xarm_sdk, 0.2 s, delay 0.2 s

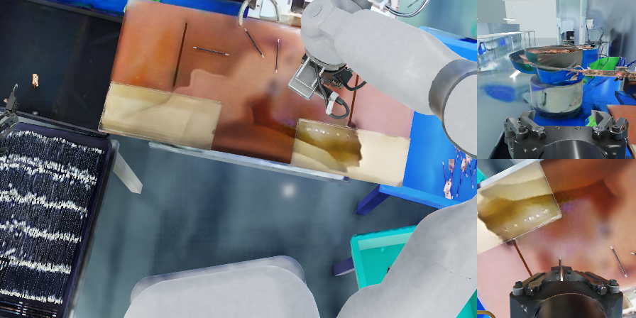R 493 -281 56, 12 -12 -99, 68 73 -1, 3. L 541 326 154, 93 -25 -27, -26 -96 -1, 88. Camera 85 -47 1136, 25 -4 -97, -15 -99 0
right.set_servo_cartesian([493.4, -280.5, 56.1, -179.4, 9.6, 137.1])
right.set_gripper_position(32)
left.set_servo_cartesian([540.5, 326.1, 153.6, -178.8, -74.3, -16.4])
left.set_gripper_position(850)

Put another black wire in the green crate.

right.set_servo_cartesian([431.5, -302.2, 57.8, -179.4, 7.7, 138.6])
right.set_gripper_position(0)
